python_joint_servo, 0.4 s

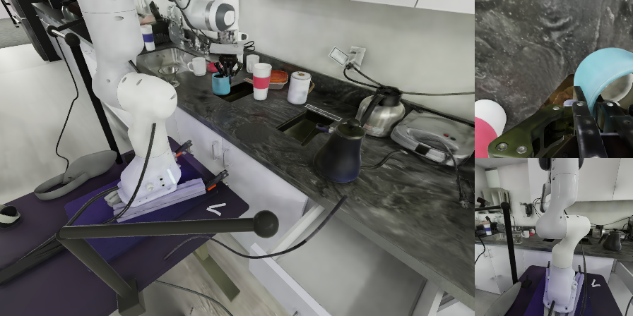R joints 21 1 -1 -131 0 131 -21, 477 169 113, -3 -2 -100, -63 78 0, 10. Camera -181 -624 549, 50 56 -67, 74 -67 0
arm.servo_j([0.366, 0.025, -0.021, -2.288, 0.003, 2.279, -0.371])
arm.gripper.move(0.010)

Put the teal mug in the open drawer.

arm.servo_j([0.299, -0.078, -0.083, -2.413, -0.008, 2.324, -0.509])
arm.gripper.move(0.000)
